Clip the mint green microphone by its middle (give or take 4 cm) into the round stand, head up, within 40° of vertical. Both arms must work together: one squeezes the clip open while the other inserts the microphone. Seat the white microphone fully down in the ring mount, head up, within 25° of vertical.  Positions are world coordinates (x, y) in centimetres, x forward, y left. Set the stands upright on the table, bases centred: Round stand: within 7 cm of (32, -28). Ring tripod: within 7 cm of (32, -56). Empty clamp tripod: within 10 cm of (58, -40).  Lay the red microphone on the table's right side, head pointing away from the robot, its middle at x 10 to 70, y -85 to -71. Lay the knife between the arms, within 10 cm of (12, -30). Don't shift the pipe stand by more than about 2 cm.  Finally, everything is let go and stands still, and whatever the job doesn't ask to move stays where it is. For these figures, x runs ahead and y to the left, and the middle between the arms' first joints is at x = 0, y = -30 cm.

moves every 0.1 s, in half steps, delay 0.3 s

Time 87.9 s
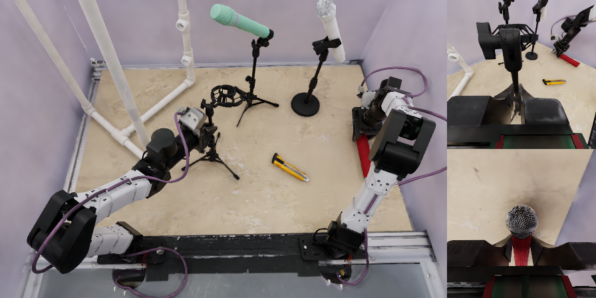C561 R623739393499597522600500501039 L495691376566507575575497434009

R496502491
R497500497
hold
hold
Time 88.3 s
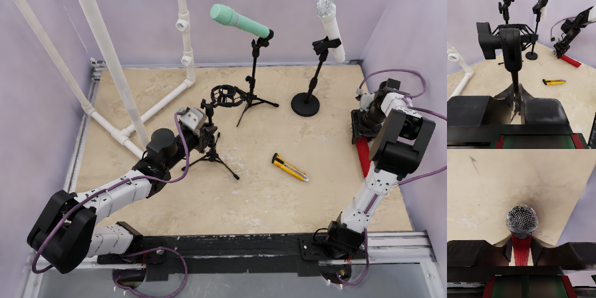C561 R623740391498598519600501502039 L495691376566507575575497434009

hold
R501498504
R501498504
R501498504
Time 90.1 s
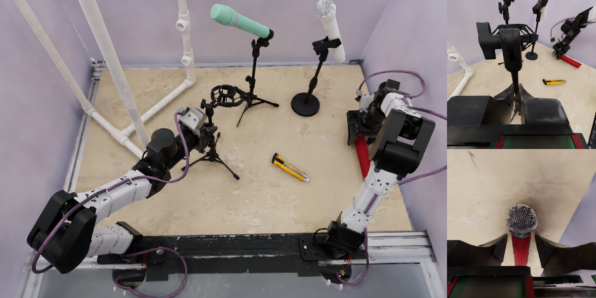C561 R622740390498598518600502502066 L495691376566507575575497434009

R501474502
R501454502
R501428502
R500406502
R495384495
R491372488500498500500
R454390469501484502500
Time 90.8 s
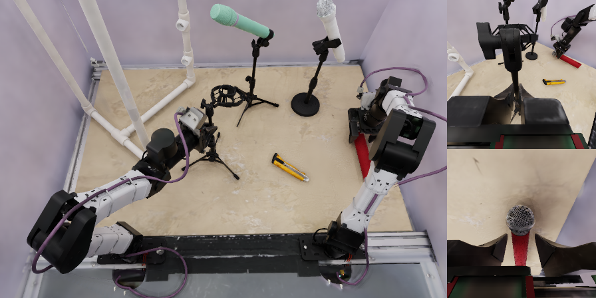C561 R623736391498598518600501502066 L495691376566507575575497434009

R417416452503470505500
R382458433504456509495
R360490432506446512495
R354512441509442512494
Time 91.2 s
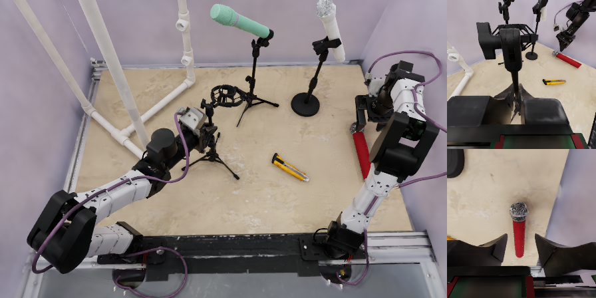C561 R622719391500597523600499503066 L495691376566507575575497434009

R363518454514442511500
R367516465520440511500
R368514467522440511500
R370514468524442512495
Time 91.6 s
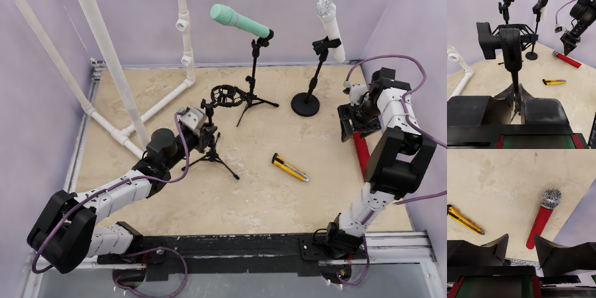C561 R604718380491597521597504524061 L495691376566507575575497434009

R370514468522444511495
R378514469520448513494
R386514471518450512500
R399514474516456512500
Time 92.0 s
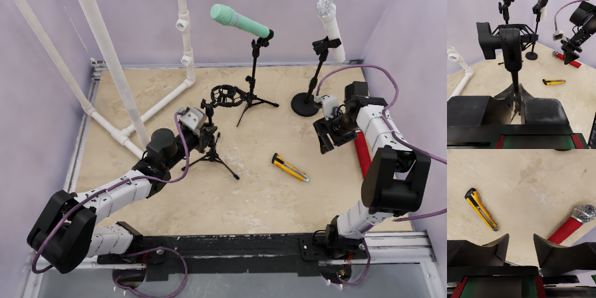C561 R585721373481595524587504550058 L495691376566507575575497434009

R409514475514460509500
R423510480512466509500
R434508483510472509500
R444506485510476509500
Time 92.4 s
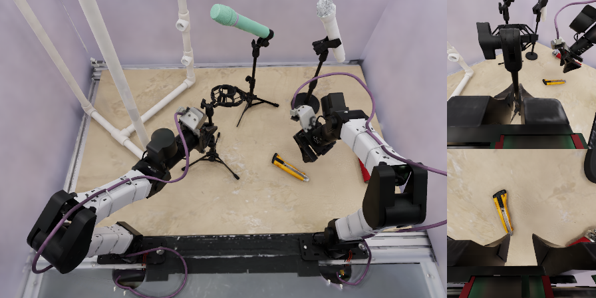C561 R567724367472593525572503570054 L495691376566507575575497434009

R450506484508478508500
R462506485506482508500
R474504490504486507500
R483504494503490507500
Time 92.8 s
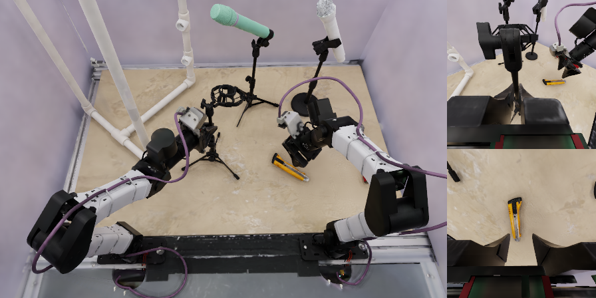C561 R560725364468591525564501577054 L495691376566507575575497434009

R487502495501492504500
R487502493501492504500
R487502493501492504500
R487504493501492504500
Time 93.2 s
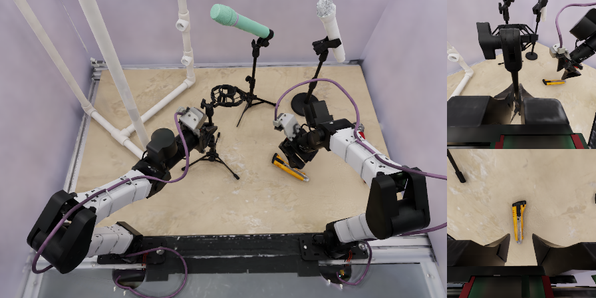C561 R558725364466591526562501578054 L495691376566507575575497434009

R491502494501494504500
R495500497
hold
hold
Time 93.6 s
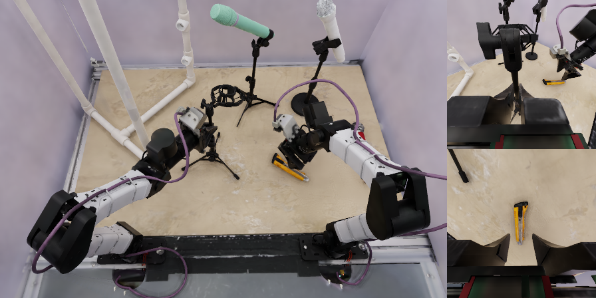C561 R557725363465590525560502580054 L495691376566507575575497434009

hold
hold
hold
R500528498
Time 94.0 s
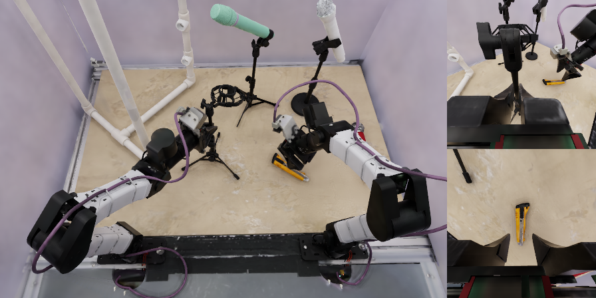C561 R556725363463589525559502581054 L495691376566507575575497434009

R499552498
R499572498499504498500
R495576503
R495568511
R499560514
R500538516
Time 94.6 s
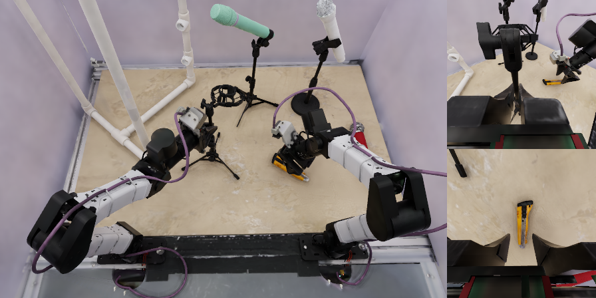C561 R556733361463590524558502581054 L495691376566507575575497434009

R501522515
R502514511500506498460
R503512505499506498460
R504514501497506497460
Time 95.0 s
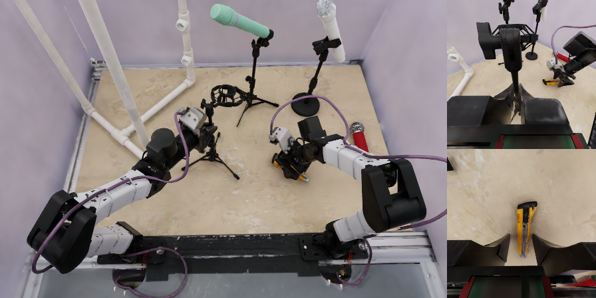C561 R556739361463589525558502581054 L495691376566507575575497434009

R504514499495506497470
R504514499495504497470
R504514499495502497470
R505496497
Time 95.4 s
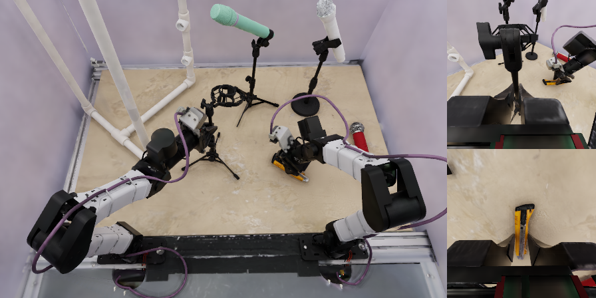C561 R555739363462589527559501581031 L495691376566507575575497434009

R505478497
R505448497
R505420497
R501406502
R501402504
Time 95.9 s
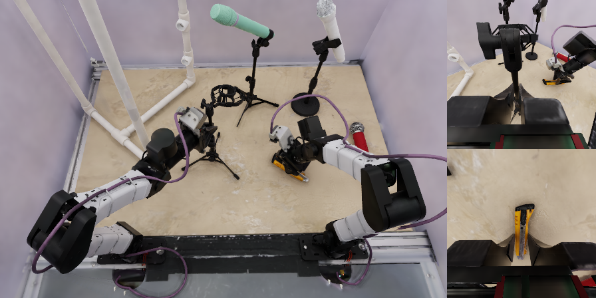C561 R556738362463589525559502580031 L495691376566507575575497434009

R502428499
R504452493
R504470493
R503472497
